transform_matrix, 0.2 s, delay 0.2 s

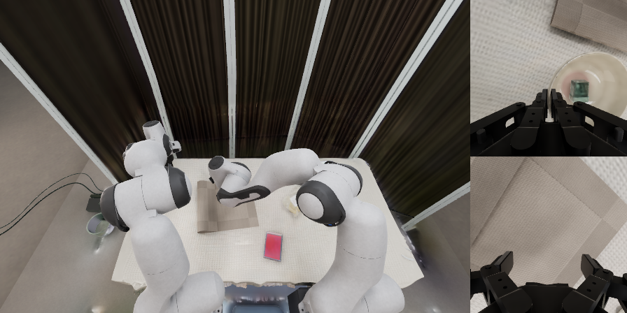R 477 114 82, 7 -16 -98, 63 -76 17, 85. L 580 432 146, -13 -6 -99, -91 -39 15, 4. Camera -63 73 1067, 64 2 -77, -1 -100 -3
right matrix: 0.774 0.629 0.072 0.477 0.632 -0.759 -0.161 0.114 -0.046 0.170 -0.984 0.082; gripper: 0.085
left matrix: 0.397 -0.908 -0.132 0.580 -0.918 -0.392 -0.062 0.432 0.005 0.146 -0.989 0.146; gripper: 0.004

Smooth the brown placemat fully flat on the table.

right matrix: 0.670 0.731 0.131 0.503 0.739 -0.640 -0.213 0.129 -0.072 0.239 -0.968 0.032
left matrix: 0.397 -0.908 -0.133 0.580 -0.918 -0.392 -0.064 0.432 0.006 0.147 -0.989 0.146; gripper: 0.000
